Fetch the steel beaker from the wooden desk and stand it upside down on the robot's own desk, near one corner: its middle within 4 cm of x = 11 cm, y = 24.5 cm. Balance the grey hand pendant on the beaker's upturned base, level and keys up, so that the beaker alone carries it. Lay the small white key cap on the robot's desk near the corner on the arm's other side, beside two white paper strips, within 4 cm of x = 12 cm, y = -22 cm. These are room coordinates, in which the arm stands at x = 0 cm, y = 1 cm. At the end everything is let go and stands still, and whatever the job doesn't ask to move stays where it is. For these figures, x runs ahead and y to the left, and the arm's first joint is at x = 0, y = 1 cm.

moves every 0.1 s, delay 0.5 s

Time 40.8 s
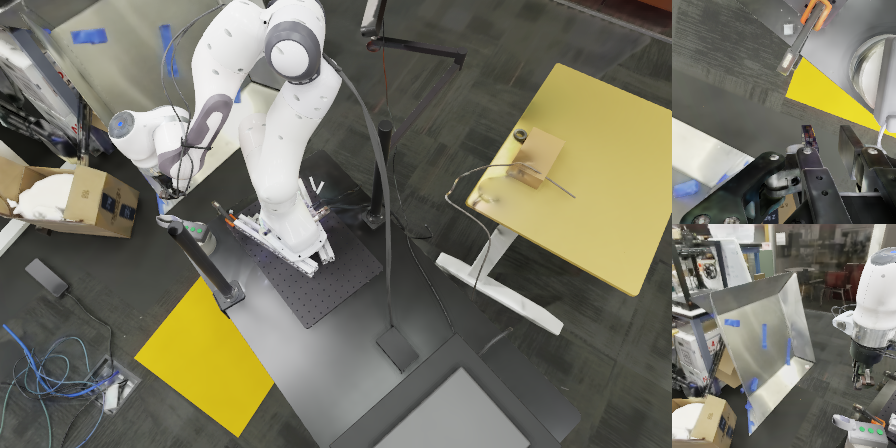C562 R380773423504599516480517403023e476644430

R472511525513480506500e462490476
R476515519511478504500e459492478
R481520512509476502500e456493481
R487526505506475499500e454495485
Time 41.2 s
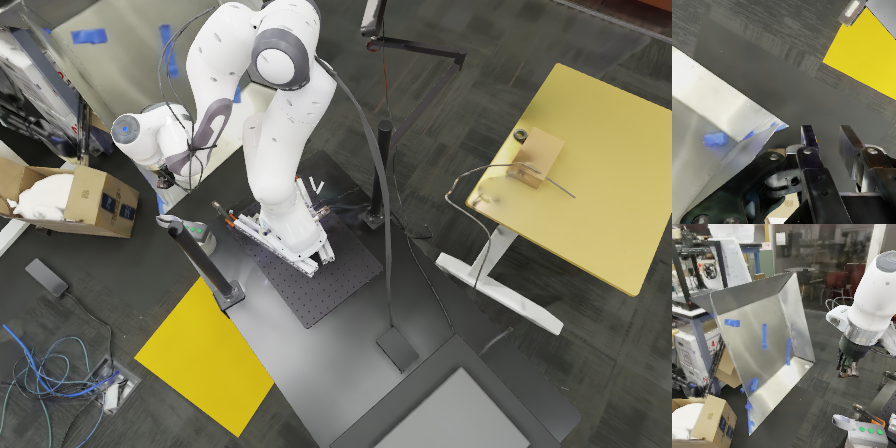C562 R371772438491593535492535407023e471641424

R494531498503473496500e452496489
R501536492500473494500e451498494
R510540486496472492500e451500498
R518543480493472490500e451502503
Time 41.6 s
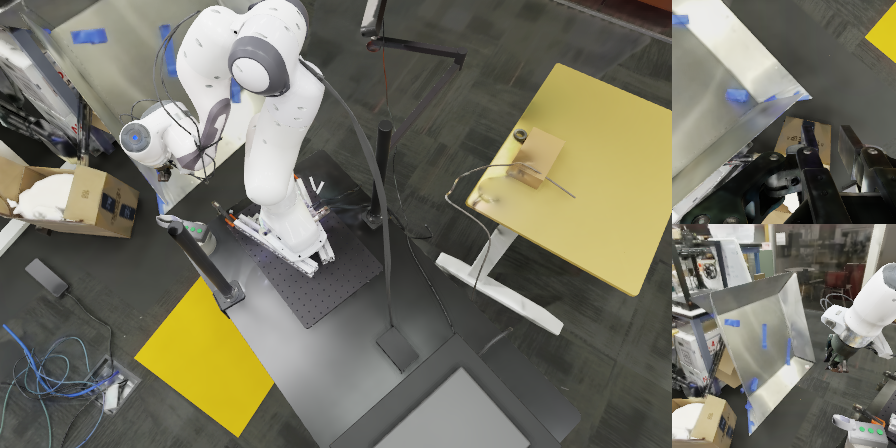C562 R365774446480587545508547412023e463639419

R527545476490473488500e453504507
R535545472488474487500e454505511
R541543469486475486500e457507515
R547540467484476485500e460508518
